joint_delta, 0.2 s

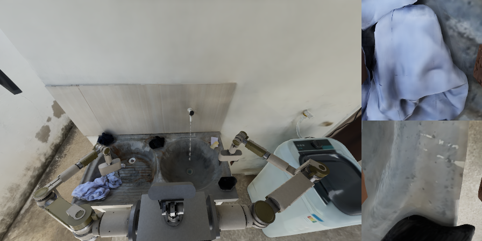R joints -1 26 -107 89 89 44, 394 -402 99, 0 0 -100, -2 -100 0, 84. L joints 17 28 -88 96 -89 122, 379 502 -34, -25 8 -97, 49 -85 -20, 80. Camera -111 -14 1163, 68 -4 -74, -5 -100 1

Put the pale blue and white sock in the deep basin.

L513503506504508502459
